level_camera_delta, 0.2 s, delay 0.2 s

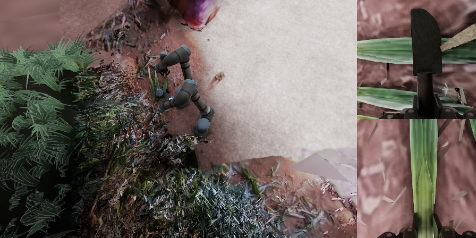R -168 1963 1392, 1 94 -34, -100 0 -3, 23. L -221 1935 1144, -8 86 50, -1 50 -87, 22. Camera 1993, 0 92 39, 100 0 0

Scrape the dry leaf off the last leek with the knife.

R500500500500500500477 L503497401500500500478
